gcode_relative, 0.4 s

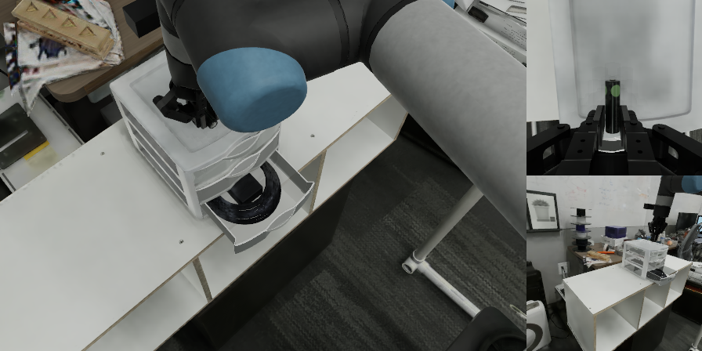R 647 -51 225, 8 0 -100, -5 -100 0, 14. Camera 316 141 785, 34 -30 -89, -65 -76 1

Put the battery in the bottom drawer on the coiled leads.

G91 G1 X-79.9 Y-13.5 Z-6.6 A-0.2 B-2.7 C1.7 S0.2
